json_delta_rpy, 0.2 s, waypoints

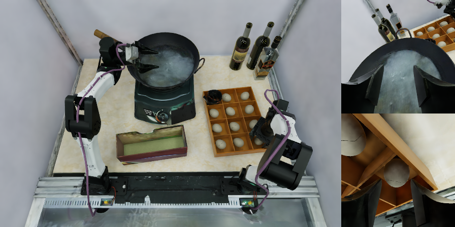R 194 -397 35, 13 -11 -99, -62 -78 1, 53. L 483 67 287, 4 -100 2, -90 -4 -43, 58. Camera -154 -25 959, 48 3 -88, 0 -100 -4

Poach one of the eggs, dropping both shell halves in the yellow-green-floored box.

{"right": {"position": {"x": 5.5, "y": -4.1, "z": -5.4}, "rotation": {"roll": -0.6, "pitch": -1.4, "yaw": -0.5}, "grip": 0.60}, "left": {"position": {"x": 0.0, "y": 0.0, "z": 0.2}, "rotation": {"roll": 0.0, "pitch": -0.1, "yaw": 0.0}, "grip": 0.67}}
